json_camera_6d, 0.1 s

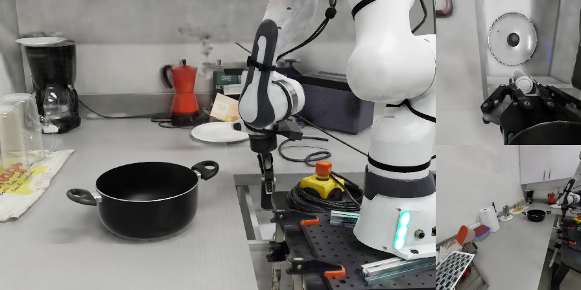R 141 118 1442, 14 94 32, 4 31 -95, 41. Camera 577, 0 -95 -32
{"arm": {"position": [0.141, 0.118, 1.442], "rotation": [0.989, -0.146, -0.003, 0.043, 0.313, -0.949], "gripper": 0.041}}

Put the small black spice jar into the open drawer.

{"arm": {"position": [0.136, 0.160, 1.460], "rotation": [0.988, -0.152, 0.002, 0.051, 0.319, -0.946], "gripper": 0.001}}
